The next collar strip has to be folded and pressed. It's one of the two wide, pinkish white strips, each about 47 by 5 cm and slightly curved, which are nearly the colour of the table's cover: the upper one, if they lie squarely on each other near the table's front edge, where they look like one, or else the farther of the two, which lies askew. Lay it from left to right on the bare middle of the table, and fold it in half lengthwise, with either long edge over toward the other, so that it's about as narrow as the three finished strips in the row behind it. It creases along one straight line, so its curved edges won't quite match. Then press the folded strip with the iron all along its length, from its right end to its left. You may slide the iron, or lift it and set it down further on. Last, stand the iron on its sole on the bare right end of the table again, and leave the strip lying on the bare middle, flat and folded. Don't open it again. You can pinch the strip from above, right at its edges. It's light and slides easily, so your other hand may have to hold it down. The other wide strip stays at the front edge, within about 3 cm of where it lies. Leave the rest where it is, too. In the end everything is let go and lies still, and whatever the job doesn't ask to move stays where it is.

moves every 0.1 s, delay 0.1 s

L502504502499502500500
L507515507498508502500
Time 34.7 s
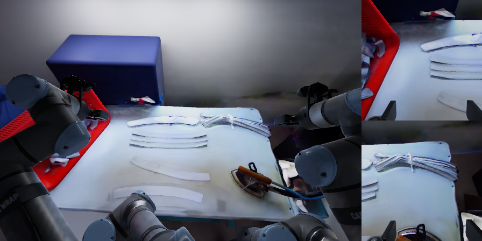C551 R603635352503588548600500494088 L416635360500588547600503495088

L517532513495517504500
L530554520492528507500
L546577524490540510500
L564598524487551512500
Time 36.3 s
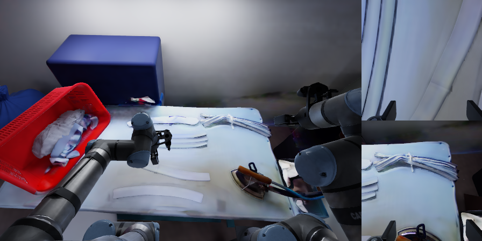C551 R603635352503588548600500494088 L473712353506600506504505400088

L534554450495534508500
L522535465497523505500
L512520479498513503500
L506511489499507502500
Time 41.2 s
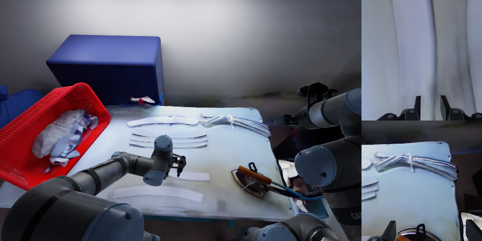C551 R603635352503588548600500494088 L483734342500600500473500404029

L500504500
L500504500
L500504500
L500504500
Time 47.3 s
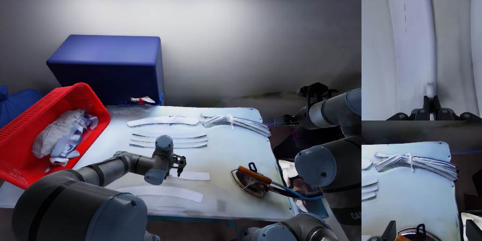C551 R603635352503588548600500494088 L483736343498600493475493403009

L499485498472489507492
L499484498471487506492
L499484497471486505492
L498484497471486505492
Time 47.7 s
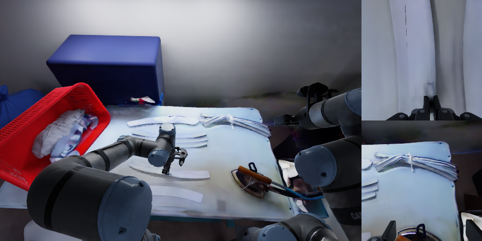C551 R603635352503588548600500494088 L482732342495595469485469406009

L498485496470488504492
L498485496469490504492
L497486498470493503492
L497487500470495503492
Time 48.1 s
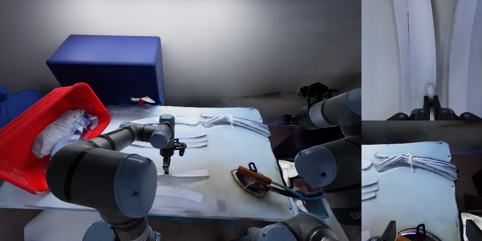C551 R603635352503588548600500494088 L482729341497584446495446416009

L497492505476497502492
L499497509481499501492
L500502513485499501492
L500504515489500501492
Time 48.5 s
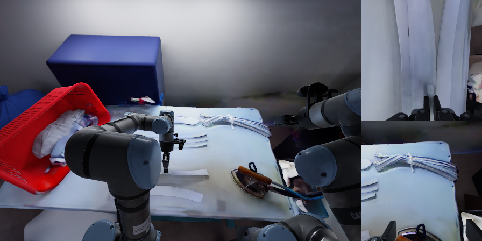C551 R603635352503588548600500494088 L481727342497572431497431428009

L501506516490500501492
L501506516492500500492
L500505513494500500492
L500504512495500500492
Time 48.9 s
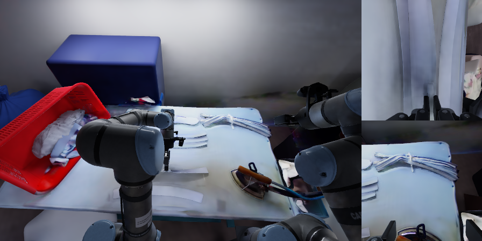C551 R603635352503588548600500494088 L481729346497566425497425434009

L500504511496500500492
L501503511497500500492
L501503511
L501503510497500500492
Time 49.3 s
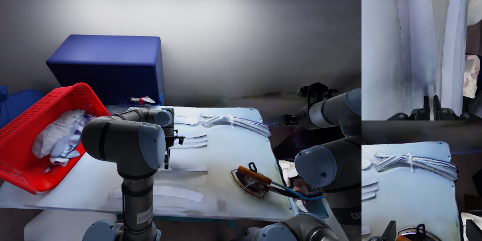C551 R603635352503588548600500494088 L481729348497564423497423436009

L500503510
L500503509
L500503509
L500502508
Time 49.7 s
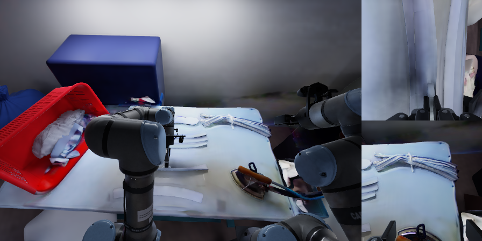C551 R603635352503588548600500494088 L482730350497563422497422437009

L500502507
L500502507
L500502506
L500502506499500500492
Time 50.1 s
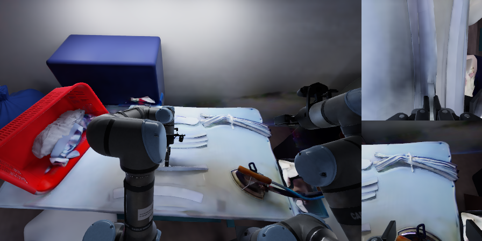C551 R603635352503588548600500494088 L482731352497562422497422438009

L500501505
L500501504
L500501504
L500501504
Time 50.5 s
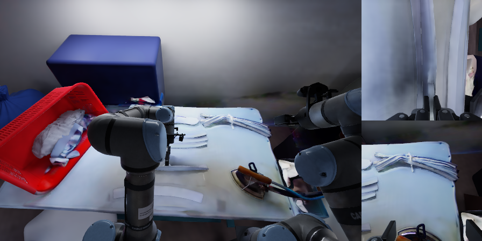C551 R603635352503588548600500494088 L482731353497562422497422438009

L500502504
L500502505
L500502505
L499502505
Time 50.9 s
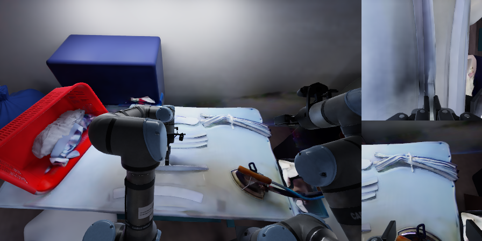C551 R603635352503588548600500494088 L482731354497562421497421438009

L499501504
L499501504
L500501503
L500501502
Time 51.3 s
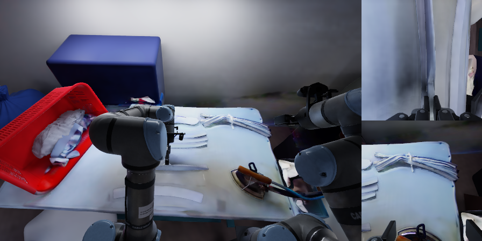C551 R603635352503588548600500494088 L482732355497562421497421438009

hold
hold
hold
L500500501500500500514
L500499501500500500512
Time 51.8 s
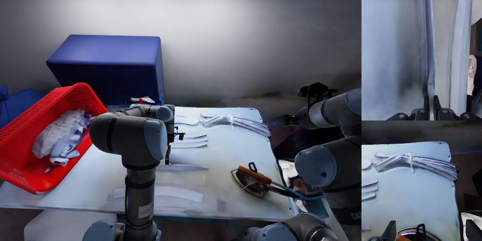C551 R603635352503588548600500494088 L482732355497562421497421438009

L500495504500500500512
L500492507500500500512
L498481509508500500510
L496472511515500499500
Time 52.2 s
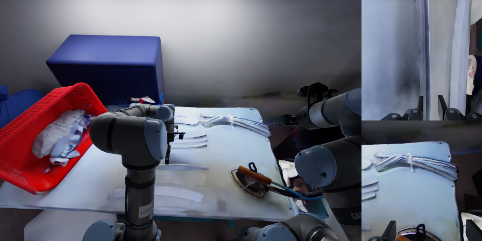C551 R603635352503588548600500494088 L482731356497562422497422438021

L492463510523500499500
L488458508528500498500
L483456506531500498500
L480455504532500498500
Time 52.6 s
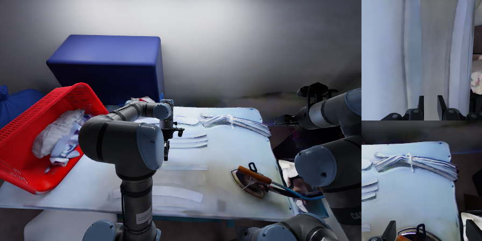C551 R603635352503588548600500494088 L480722359497576435497435424021

L478455502533500498500
L476456502533500498500
L475456501533500498500
L474457501533500498500
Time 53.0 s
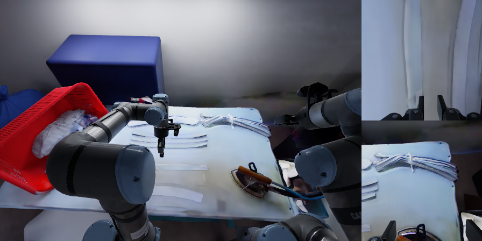C551 R603635352503588548600500494088 L474711359498591458496458410021

L473457501533500497500
L472457501533500497500
L471457501533500498500
L471458501533500498500
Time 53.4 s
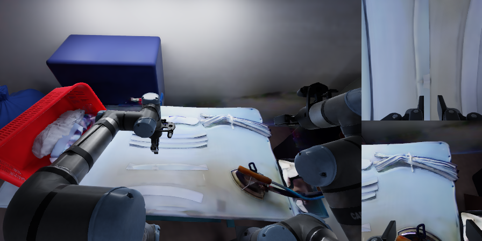C551 R603635352503588548600500494088 L468701360500599484496484401021

L471458501533500498500
L471458501533500498500
L470458501533500498500
L470458501533500498500
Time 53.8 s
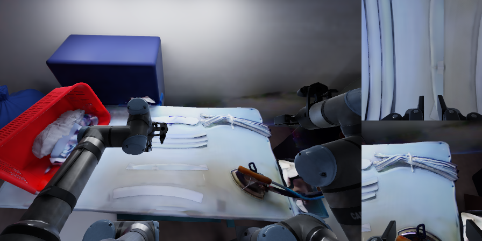C551 R603635352503588548600500494088 L460691360501599511496511401021

L469456501533500498500
L467454501533500498500
L461447500526500498500
L455440500520500499500
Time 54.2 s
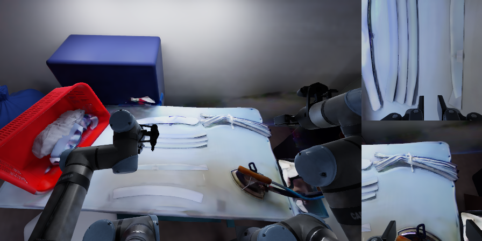C551 R603635352503588548600500494088 L453680360502593537496537407021

L449433500512500500500
L446429499507500500500
L458444500504500500500
L457443499
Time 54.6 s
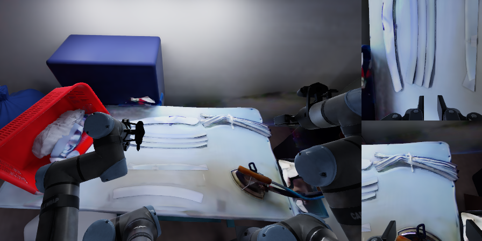C551 R603635352503588548600500494088 L440664360502589546496546411021

L455441500
L450435500
L446430501
L443428501
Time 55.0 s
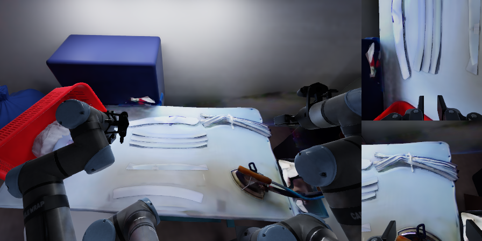C551 R603635352503588548600500494088 L429650360502588547496547412021

L456445501
L455444502
L469461501
L478473501
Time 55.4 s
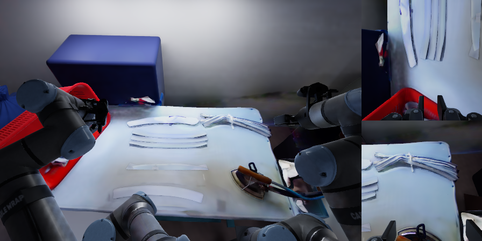C551 R603635352503588548600500494088 L417636360502588547496547412021

L488484500
L494492500
L498496500
hold
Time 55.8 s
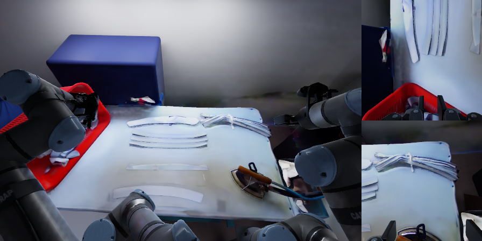C551 R603635352503588548600500494088 L414632360502588547496547412021

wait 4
R499503500499499499500
R498513500497495498500
R495528499494489495500
R493547497491482492500
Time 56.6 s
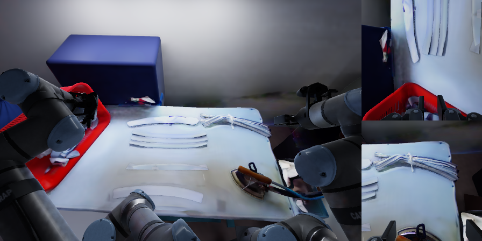C551 R603637352503588547600499496088 L414632360502588547496547412021

R490564495487475490500
R488579491484469488500
R487592485481463487500
R486601479480459488500
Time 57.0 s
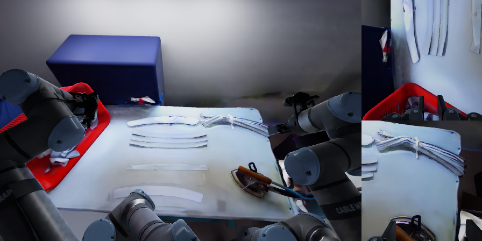C551 R601653350502593538598491518088 L415632360502588547496547412021

R487606472478455489500
R488606466478454490500
R490603461478454492500
R492597457479456494500
